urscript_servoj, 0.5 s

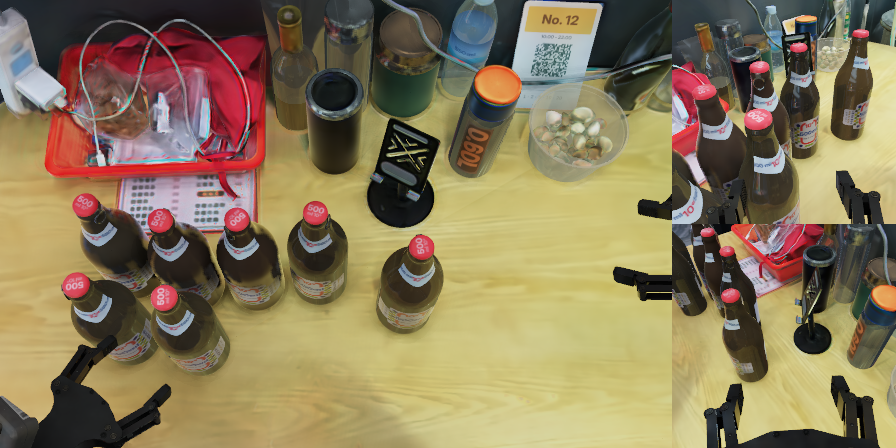R joints -31 52 30 -107 34 15 65, 358 -288 296, 47 77 -43, 85 -52 0, 72. L joints -51 96 117 -120 -47 -41 1, 291 219 217, 70 -67 -24, -69 -72 0, 71. Camera 130 26 923, 40 -3 -92, -8 -100 0
servoj([-0.5451, 0.9069, 0.5278, -1.8698, 0.5921, 0.2601, 1.1337]) # right
rq_move(3) # right
servoj([-0.8962, 1.6752, 2.0458, -2.0955, -0.8270, -0.7132, 0.0235]) # left
rq_move(4) # left

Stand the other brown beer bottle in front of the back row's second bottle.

halt
